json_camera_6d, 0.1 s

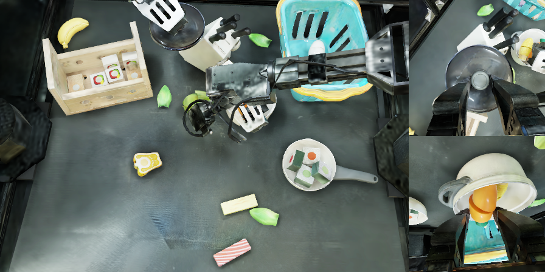R 117 -74 855, 42 9 90, -43 -86 29, 32. L -58 -233 767, 39 6 92, 60 74 -30, 27. Camera 826, 2 -37 -93
{"right": {"position": [0.117, -0.074, 0.855], "rotation": [-0.799, 0.508, 0.321, -0.430, -0.857, 0.285], "gripper": 0.032}, "left": {"position": [-0.058, -0.233, 0.767], "rotation": [0.699, -0.670, -0.250, 0.602, 0.740, -0.301], "gripper": 0.027}}

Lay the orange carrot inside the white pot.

{"right": {"position": [0.117, -0.074, 0.855], "rotation": [-0.799, 0.508, 0.322, -0.430, -0.857, 0.285], "gripper": 0.047}, "left": {"position": [-0.058, -0.233, 0.767], "rotation": [0.699, -0.670, -0.251, 0.602, 0.740, -0.300], "gripper": 0.000}}
